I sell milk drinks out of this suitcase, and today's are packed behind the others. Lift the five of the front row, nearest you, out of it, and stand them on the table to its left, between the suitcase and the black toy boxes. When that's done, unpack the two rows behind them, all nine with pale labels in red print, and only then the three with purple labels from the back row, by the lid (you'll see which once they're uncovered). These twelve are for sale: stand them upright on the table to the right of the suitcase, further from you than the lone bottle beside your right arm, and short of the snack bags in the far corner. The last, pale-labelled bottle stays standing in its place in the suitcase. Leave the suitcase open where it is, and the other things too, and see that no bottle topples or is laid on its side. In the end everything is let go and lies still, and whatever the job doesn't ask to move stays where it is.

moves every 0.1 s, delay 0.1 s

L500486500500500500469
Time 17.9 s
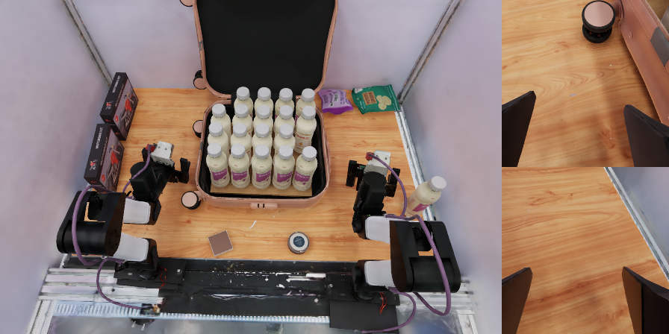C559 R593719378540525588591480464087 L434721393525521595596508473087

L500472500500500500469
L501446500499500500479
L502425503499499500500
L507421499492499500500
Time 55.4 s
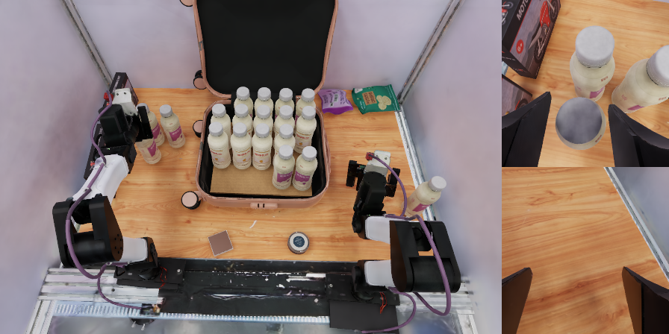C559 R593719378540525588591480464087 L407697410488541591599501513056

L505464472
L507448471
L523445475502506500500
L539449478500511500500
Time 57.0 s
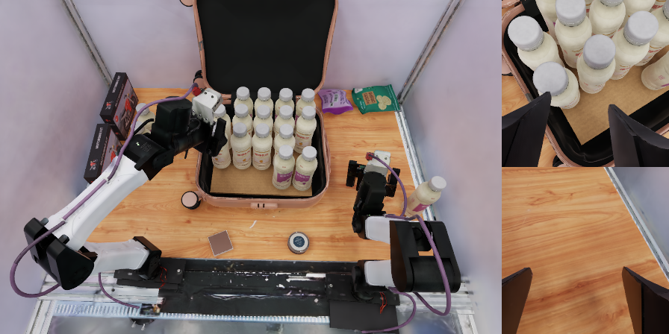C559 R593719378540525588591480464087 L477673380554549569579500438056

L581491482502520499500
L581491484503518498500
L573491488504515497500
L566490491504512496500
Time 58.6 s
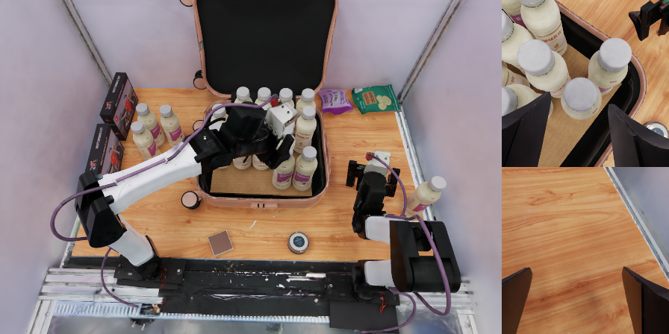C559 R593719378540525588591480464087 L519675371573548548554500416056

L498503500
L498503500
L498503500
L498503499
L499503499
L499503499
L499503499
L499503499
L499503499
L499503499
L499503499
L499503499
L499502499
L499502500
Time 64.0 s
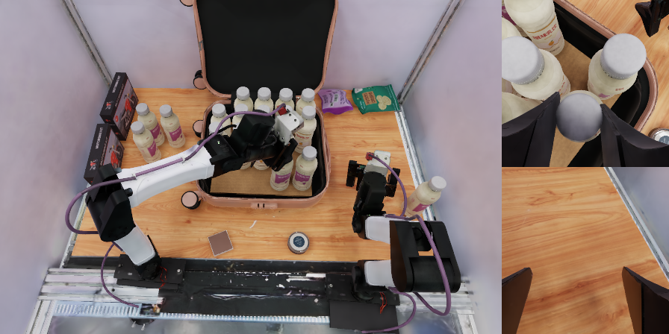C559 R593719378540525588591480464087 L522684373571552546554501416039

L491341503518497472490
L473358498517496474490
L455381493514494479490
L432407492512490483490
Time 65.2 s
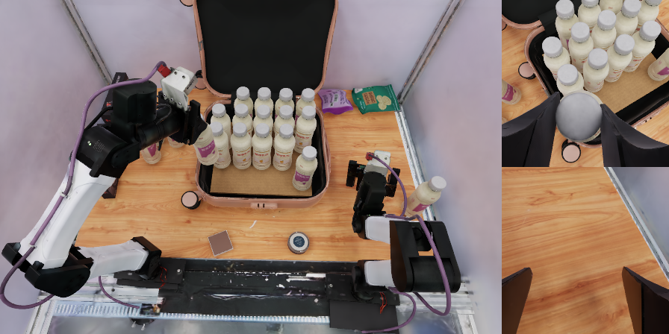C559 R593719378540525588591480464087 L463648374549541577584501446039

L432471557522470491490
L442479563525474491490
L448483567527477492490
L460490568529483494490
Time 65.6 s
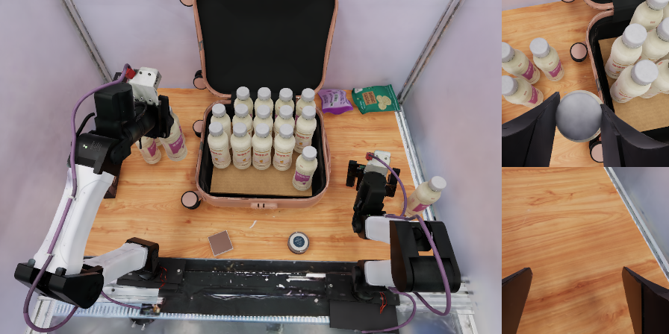C559 R593719378540525588591480464087 L440659385521544587597501476039

L469493568530487495490
L478493567531490496490
L483493564531493496490
L488483554531495497490
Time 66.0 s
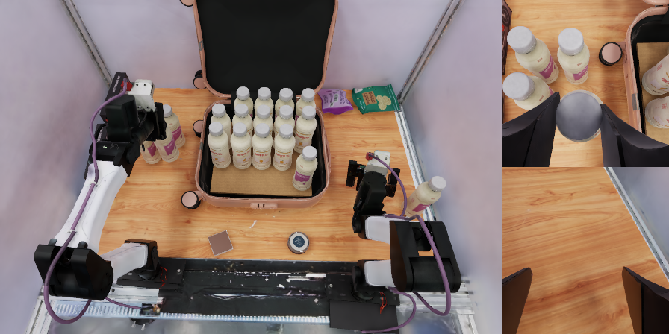C559 R593719378540525588591480464087 L429680397508545589599501490039

L491473547531496497490
L494459540532497497490
L497450537532498498490
L496480525517498498490
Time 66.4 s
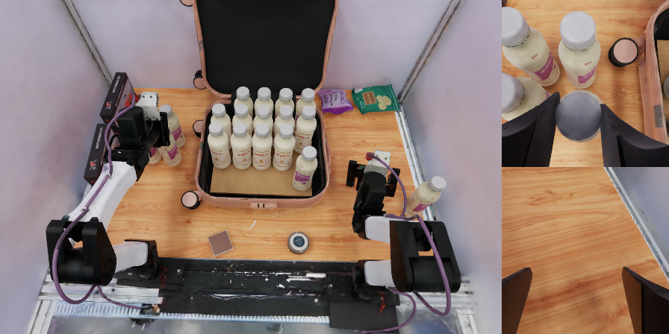C559 R593719378540525588591480464087 L427694403506544590600501493039

L496514515501498499490
L496511513
L497501514503498499490
L497501511
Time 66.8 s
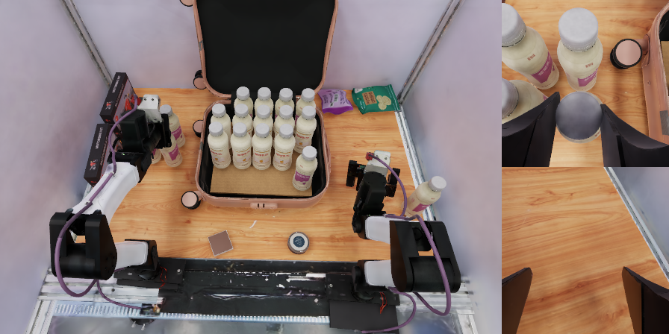C559 R593719378540525588591480464087 L427698404506543590600501493039

L497501510
L497501510
L497501510
L497500508
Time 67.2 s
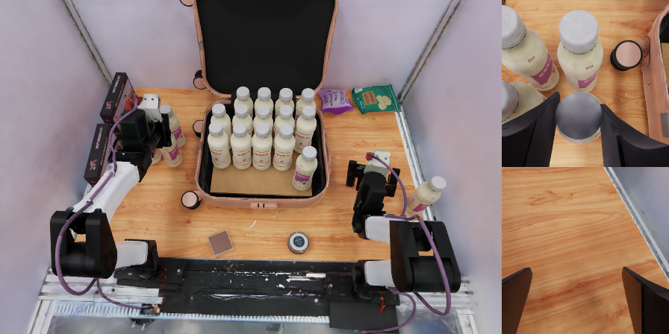C559 R593719378540525588591480464087 L427698405506542590600501493039

L498500505
L498501503
L498501501
hold
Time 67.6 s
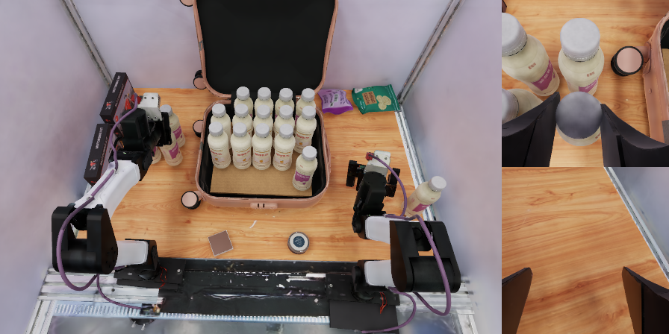C559 R593719378540525588591480464087 L427698407506541591600501493039

hold
hold
hold
L499501499499500500519
L499501499499500500519
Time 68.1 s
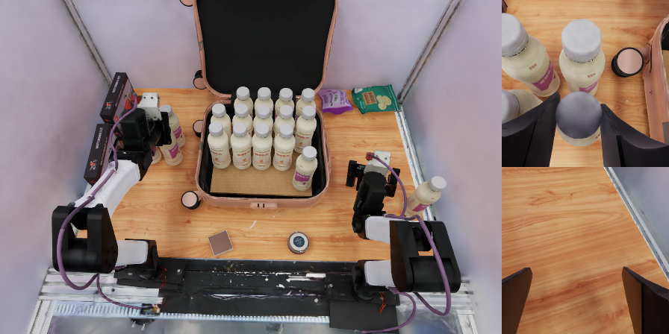C559 R593719378540525588591480464087 L427698407505540591600501494039

L500500499499500500516
L501499499
L502498499
L502498499
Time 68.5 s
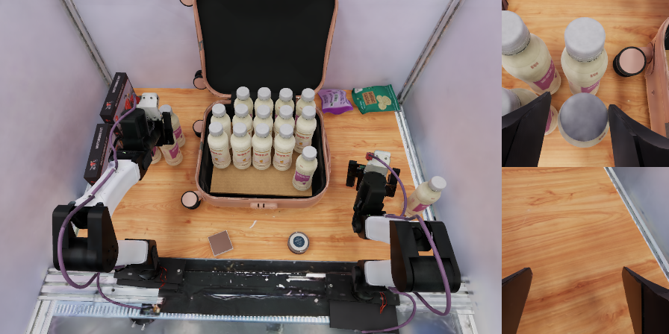C559 R593719378540525588591480464087 L426698407505541591600500495057

L502498499
L501486491
L501473483
L502458475
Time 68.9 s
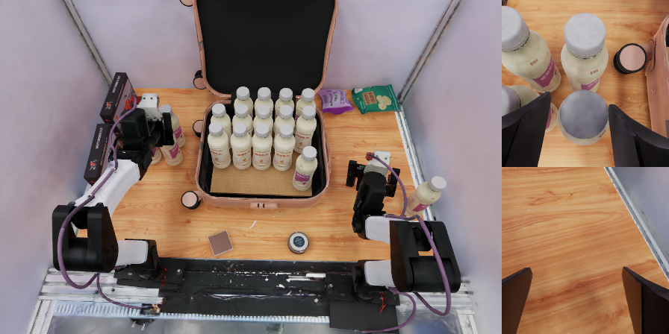C559 R593719378540525588591480464087 L426698406505543590600500495057

L503448470
L519451471500506501500
L534461472496511501500
L557474473493519501500
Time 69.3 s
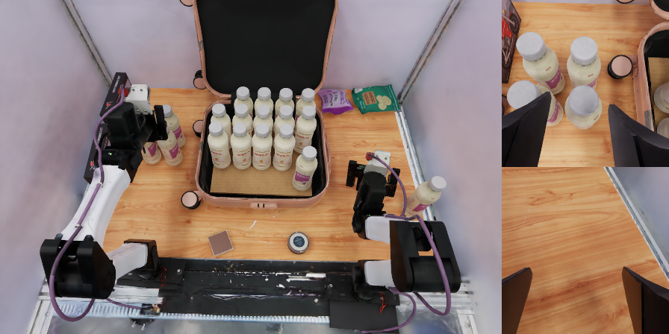C559 R593719378540525588591480464087 L428680400507537593600501493057

L568483472492523502500
L575489471493525502500
L577492472493526503500
L577496475494525503500
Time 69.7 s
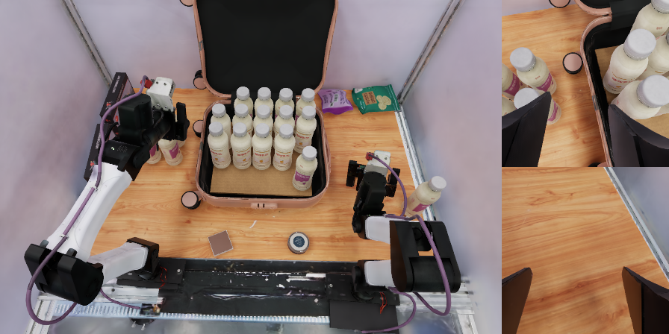C559 R593719378540525588591480464087 L450670392529539587595501468057

L577499477494525504500
L577502477495524504500
L578501478496523503500
L578502478497522503500
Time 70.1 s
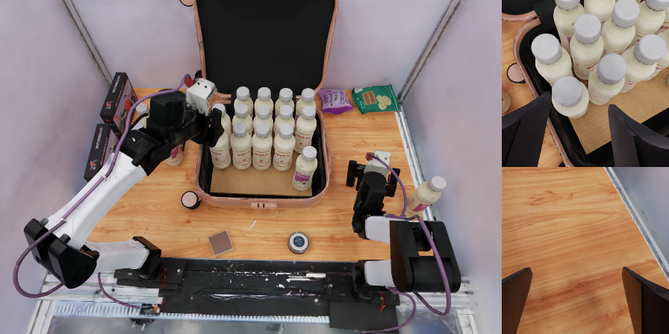C559 R593719378540525588591480464087 L475668385551544574582500443057

L579502478498521503500
L579504478499519502500
L579506479499518502500
L578509480500517502500
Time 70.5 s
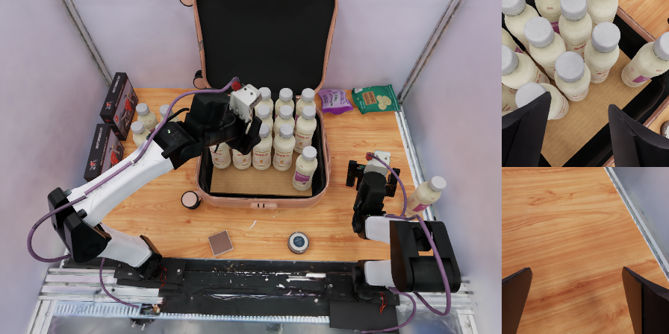C559 R593719378540525588591480464087 L501668377566548558566500425057

L578508482501515500500
L569509485501513499500
L561508487502511498500
L545506493502507498500
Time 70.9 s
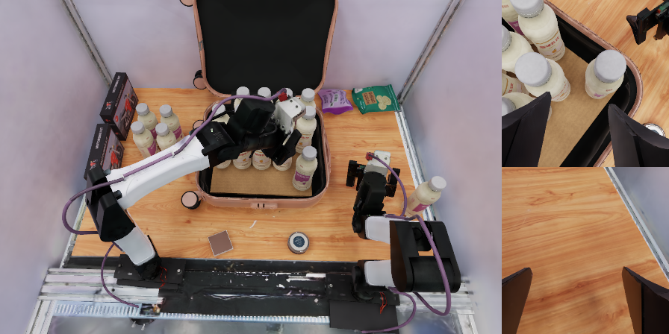C559 R593719378540525588591480464087 L524673372573551546553500415057

L535503495503505497500
L522500497503503497500
L514497499503502497500
L509494500503501497500
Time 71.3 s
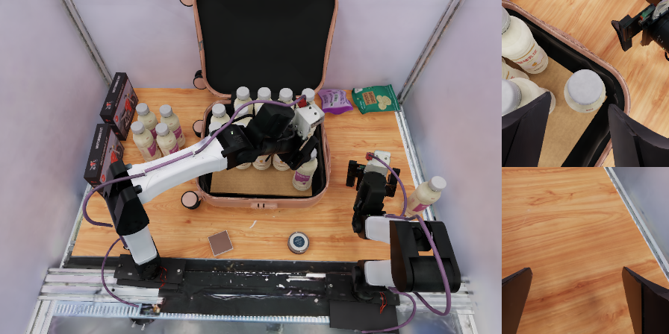C559 R593719378540525588591480464087 L532677370575552542549500413057

L508494500503501497500
L508495500502501497500
L507496500502501498500
L506497500
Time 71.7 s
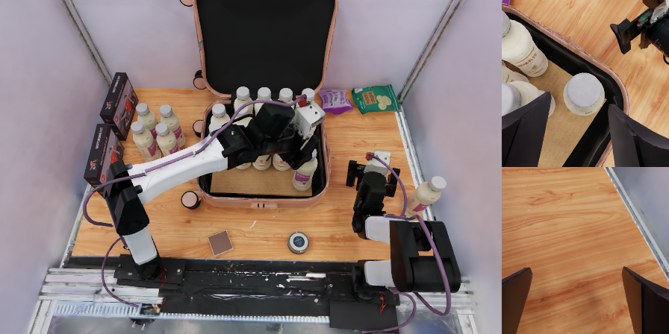C559 R593719378540525588591480464087 L533676370575550542549500413057

L505498500
L502500500
hold
hold
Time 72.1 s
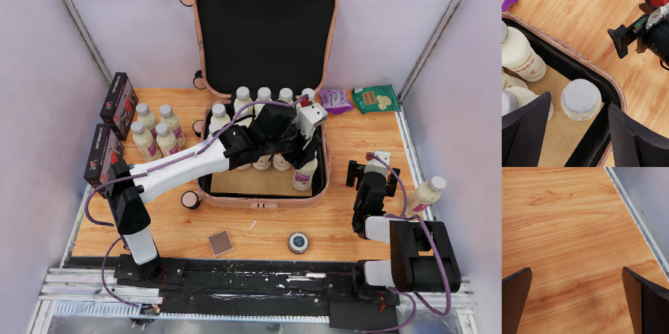C559 R593719378540525588591480464087 L535675370576549542548500412057

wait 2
L505514503
L511527507
L514535508
L513542508
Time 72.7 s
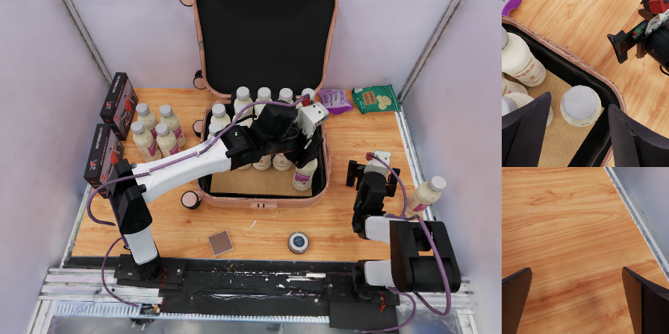C559 R593719378540525588591480464087 L537676371577547543548500412057

L507534504
L502521502
L499510501
L497508500
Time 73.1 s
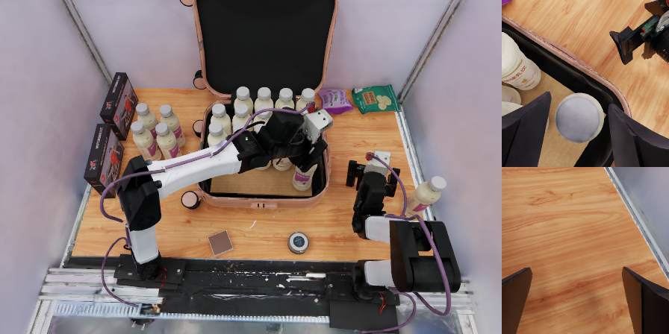C559 R593719378540525588591480464087 L540683373577548542548500412057

L496510499
L495511499
L495511499
L496506499
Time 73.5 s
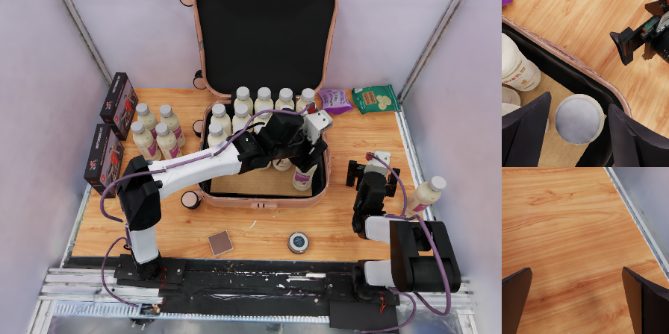C559 R593719378540525588591480464087 L540685373577548542548500412057

L498501500
L499498500
L499497500
L499498500
L499498500
L499497500
L500497500
L500497500
L500497500
L500497500
L500497500
L500497500
L500497500
L500497500
L500497500
L500498500
L500498500
L500498500500500499467
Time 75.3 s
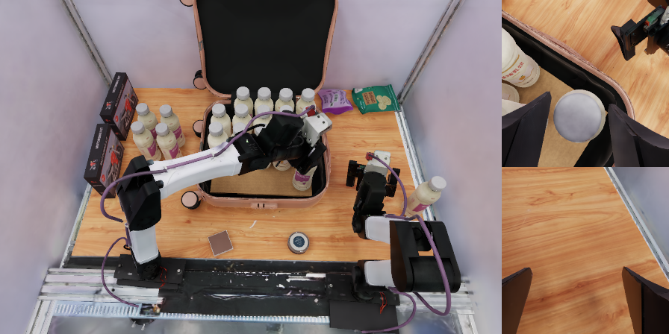C559 R593719378540525588591480464087 L540687373576550542548501412057

L500498500500500499467
L500498500500500499477
L500498499500500499485
L500498499500500499485
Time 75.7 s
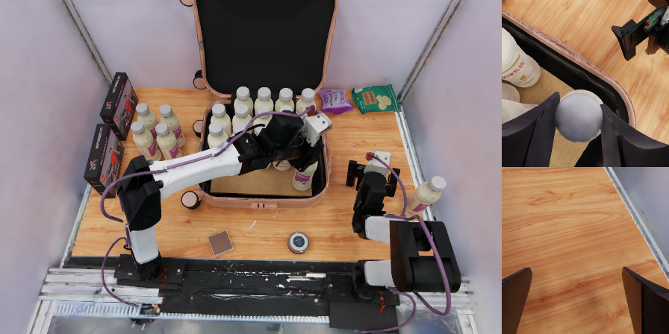C559 R593719378540525588591480464087 L540686373576550542548501412039

L500498499500500499485
L503468501504500493490
L506437503507500487490
L505403503509500483490
L503370503511500479490
L498349502514499475490
L494339501516499471490
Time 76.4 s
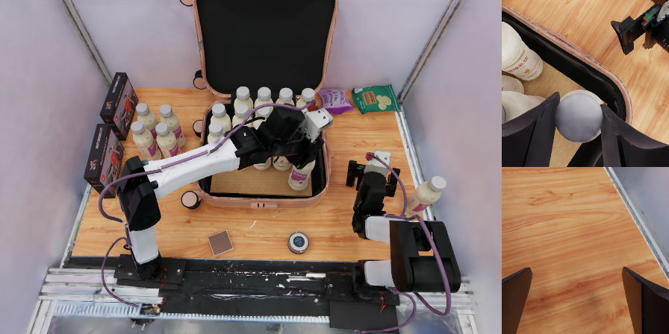C559 R593719378540525588591480464087 L538678372575552542548501412039

L475363496514498474490
L454390490511497480490
L432415486509494485490
L418428489508492487490
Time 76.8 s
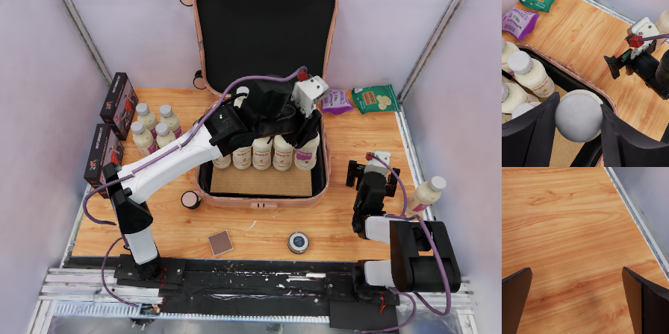C559 R593719378540525588591480464087 L532652369580540545549501413039

L411441499508487487490
L411449508509484487490
L414456517510481487490
L417461521511479487490
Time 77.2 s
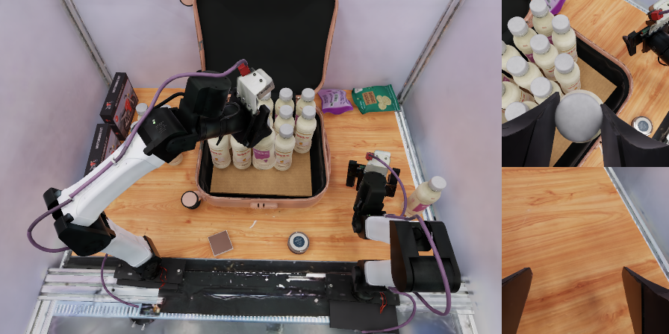C559 R593719378540525588591480464087 L502644366574540554559501419039

L419464524512477487490
L419465524514475487490
L419466526516473487490
L419467528517471488490
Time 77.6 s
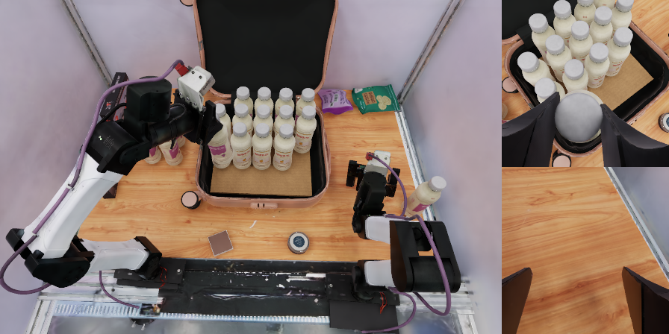C559 R593719378540525588591480464087 L473645371558538572577501437039

L422474531518470490490
L425479534519469491490
L437491536520473493490
L445497538521476494490
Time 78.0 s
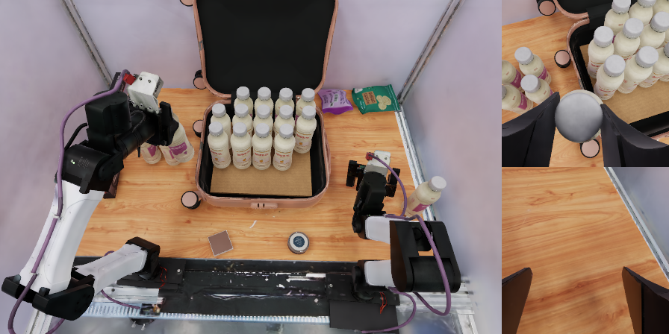C559 R593719378540525588591480464087 L445651375531538587594501466039

L457505540523481494490
L464509542525484495490
L473507541527489496490
L480502540527492497490
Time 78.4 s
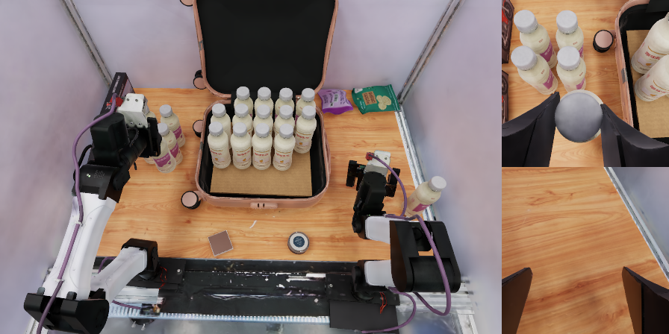C559 R593719378540525588591480464087 L429674380510541590599502488039

L488488537529495497490
L494477535530497497490
L498462533531499498490
L499454531530499498490
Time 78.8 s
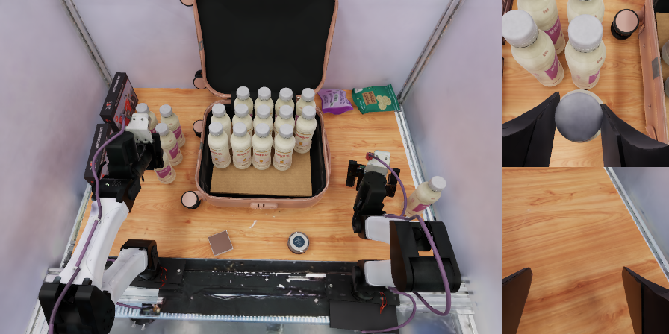C559 R593719378540525588591480464087 L425694383504543590600502494039

L498480522515499499490
L498513513500499499490
L498511511
L498503512
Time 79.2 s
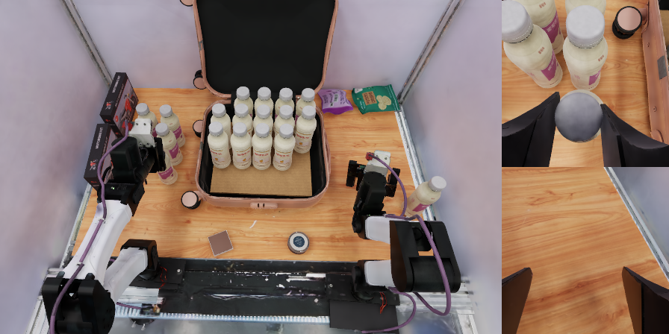C559 R593719378540525588591480464087 L425698385504541591600502494039

L498500510
L498500509
L498500509
L499500509
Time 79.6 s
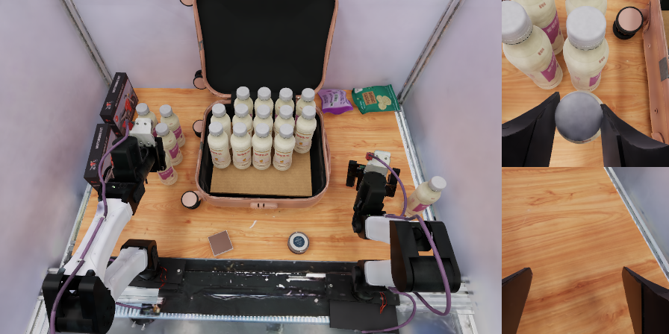C559 R593719378540525588591480464087 L425698385504541591600502495039

L499500508
L500500505
L500500502
hold
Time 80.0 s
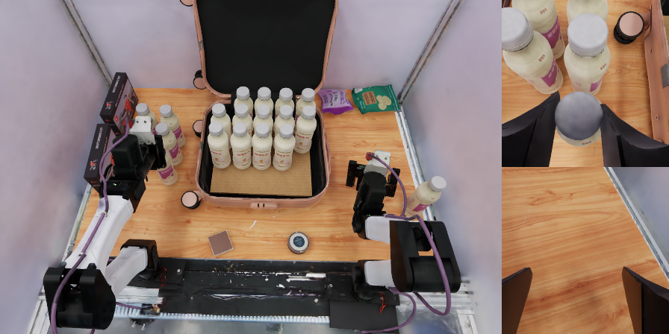C559 R593719378540525588591480464087 L425698387504540591600501495039

hold
hold
R500485500500500500472 L500500500500500500518
R500471500500500500472 L500500500500500500519
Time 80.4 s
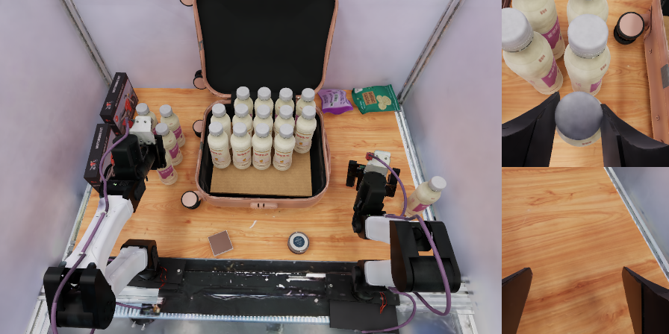C559 R593719378540525588591480464083 L425698387504540591600501495039

R497445501500498501480 L500500500500500500516
R494427503499497502500 L500505497
R482428502494492504500 L500498492497500500500
R470442499487487505500 L500490489497500500500
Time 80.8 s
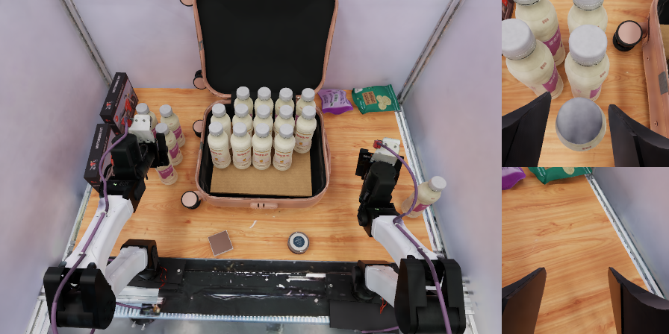C559 R593697380540517590591483463060 L425697388504537593600501495057

R453463498480480507500 L499476480497500500500
R439474498477474509500 L499463475
R428481498477470509500 L499462470
R422485499478468509500 L499471467496501500500
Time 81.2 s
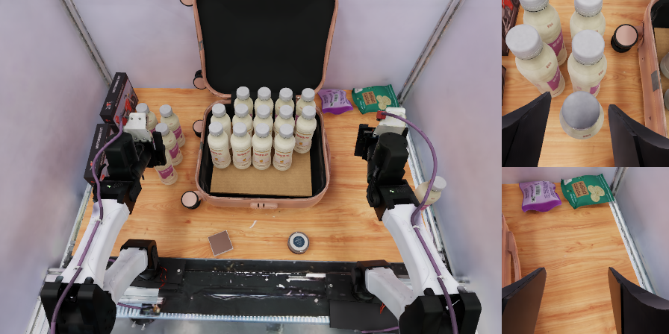C559 R580675383522523595597486480060 L425688385504535594600501495057

R416494499478467508500 L499490469493501501500
R414497499479466508500 L499500473491501501500
R413500499482468506500 L500506481492501501500
R414500499485470505500 L501504487493501501500
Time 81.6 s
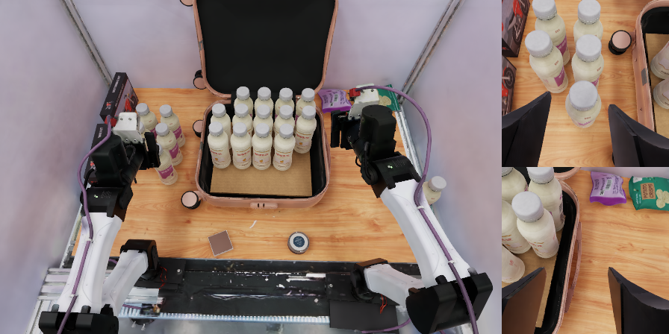C559 R555668385489539592599492515060 L424680377504534594600501496057

R422504499489475504500 L501504492495501501500
R433506500492480503500 L501502494496501501500
R453508501495487502500 L501500495497501501500
R466507502497491502500 L501500495
